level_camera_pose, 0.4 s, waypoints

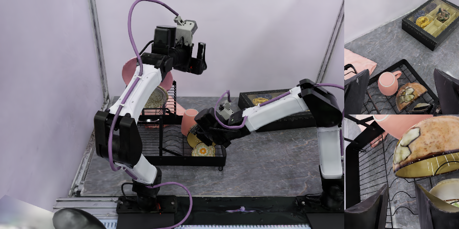R 99 659 876, -19 41 89, 75 65 -14, 36. L 74 389 918, 58 18 79, 81 -2 -59, 84. Camera 790, 0 55 83, 100 0 0
R525665469481541589575565486036 L519597479558518579581498441084

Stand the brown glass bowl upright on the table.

R523662469482538591572568486035
